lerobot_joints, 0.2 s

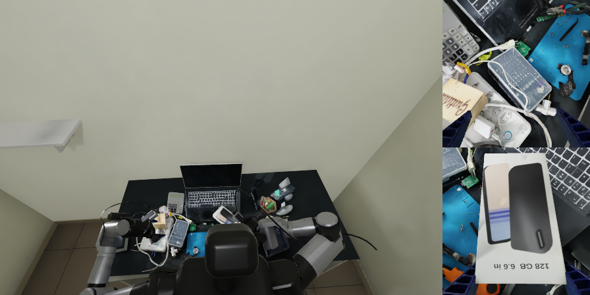R joints -74 -77 91 -140 -26 41 -26, 334 -87 171, 46 50 -73, 72 -69 -1, 83. L joints 4 67 19 -103 98 79 139, 336 349 200, 30 -53 -79, -81 -58 8, 102. Camera -97 1 1313, 68 -2 -73, -5 -100 -2
{"right_j1.pos": -74.1, "right_j2.pos": -77.0, "right_j3.pos": 90.7, "right_j4.pos": -140.1, "right_j5.pos": -26.4, "right_j6.pos": 41.1, "right_j7.pos": -25.8, "right_grip.pos": 81, "left_j1.pos": 3.9, "left_j2.pos": 66.6, "left_j3.pos": 19.0, "left_j4.pos": -103.4, "left_j5.pos": 98.0, "left_j6.pos": 78.5, "left_j7.pos": 139.1, "left_grip.pos": 99}

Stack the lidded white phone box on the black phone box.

{"right_j1.pos": -81.2, "right_j2.pos": -73.5, "right_j3.pos": 94.6, "right_j4.pos": -134.2, "right_j5.pos": -35.9, "right_j6.pos": 32.9, "right_j7.pos": -37.1, "right_grip.pos": 68, "left_j1.pos": 0.3, "left_j2.pos": 65.2, "left_j3.pos": 16.3, "left_j4.pos": -104.6, "left_j5.pos": 98.7, "left_j6.pos": 79.9, "left_j7.pos": 141.6, "left_grip.pos": 100}
